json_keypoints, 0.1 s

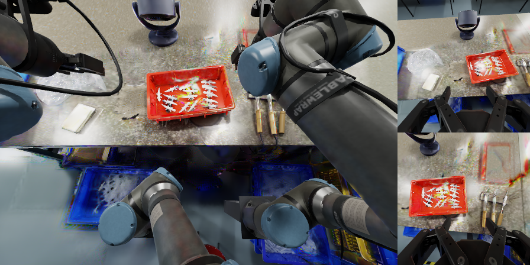R 488 -161 334, 28 6 -96, 7 -100 -5, 88. L 381 306 428, 50 -1 -86, -3 -100 -1, 88. Camera 80 6 753, 37 1 -93, 1 -100 0
{"right": {"points": [454.8, -168.9, 449.4, 484.6, -107.7, 336.9, 492.3, -214.9, 332.0]}, "left": {"points": [320.4, 307.2, 531.8, 379.0, 252.3, 427.6, 382.3, 359.9, 428.4]}}

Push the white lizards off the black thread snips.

{"right": {"points": [509.4, -65.4, 372.9, 521.7, -5.5, 256.5, 533.4, -112.3, 252.5]}}
